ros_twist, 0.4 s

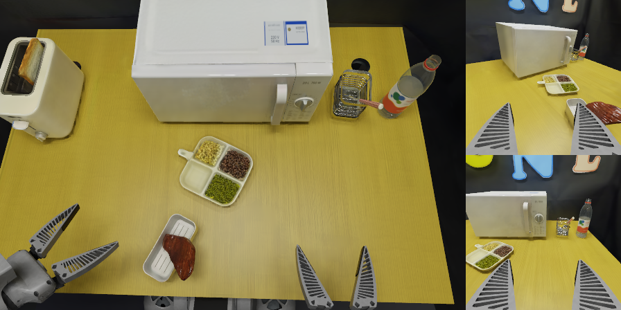R 209 -260 166, 92 0 -39, 0 -100 1, 119. L 250 235 151, 68 -56 -46, -60 -80 9, 119. Base. Camera 205 -84 797, 31 4 -95, 2 -100 -3

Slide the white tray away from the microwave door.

right_twist: {linear: {x: 0.000, y: 0.000, z: 0.000}, angular: {x: 0.00, y: 0.00, z: 0.00}}
right_gripper: {position: 0.119}
left_twist: {linear: {x: 0.030, y: -0.026, z: -0.021}, angular: {x: 0.20, y: 0.01, z: -0.66}}
left_gripper: {position: 0.119}
cmd_vel: {linear: {x: 0.000, y: 0.000}, angular: {z: 0.000}}
